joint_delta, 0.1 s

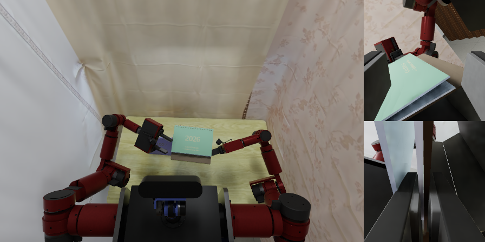R joints 138 -81 67 75 -75 88 6, 304 -155 315, -26 95 -16, 38 -5 -92, 4. L joints -125 -106 107 -90 -89 99 93, 327 49 352, -49 -87 -6, -64 41 -65, 54. Camera -97 -36 1229, 54 1 -84, 0 -100 -1

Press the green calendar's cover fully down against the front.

R500500500500500500500496 L483505494515487512499501
